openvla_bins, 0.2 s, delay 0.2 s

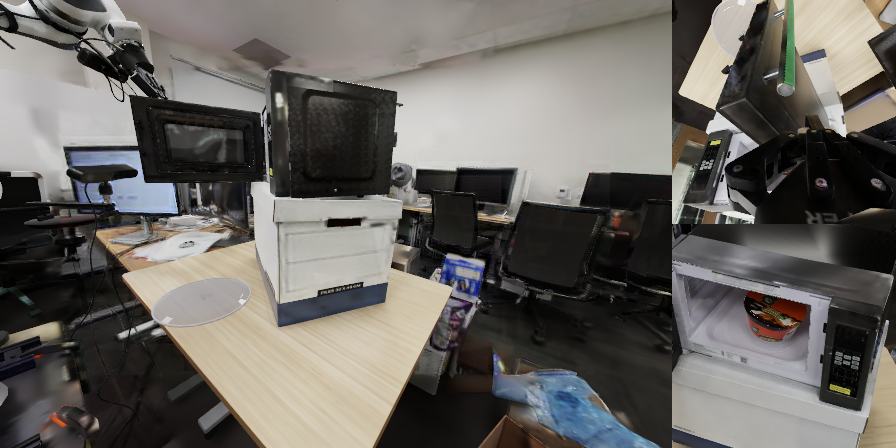R -539 -367 715, 47 86 22, -7 -22 97, 0. Camera 388, 5 -97 -24

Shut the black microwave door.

141 134 109 129 125 122 1
